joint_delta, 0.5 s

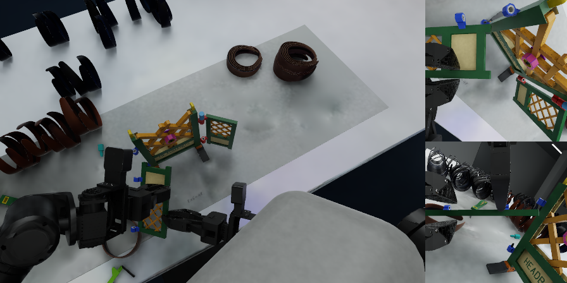R joints 25 -20 34 -122 -57 13 -4, 290 98 135, 63 72 -27, 22 -50 -84, 26. L joints -53 60 -60 -124 115 56 35, 353 74 181, 21 -50 -84, -63 -73 27, 14. Camera 165 21 872, 34 -17 -93, -44 -90 0

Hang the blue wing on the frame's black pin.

R490507503511500501499474 L500500500500500500500486
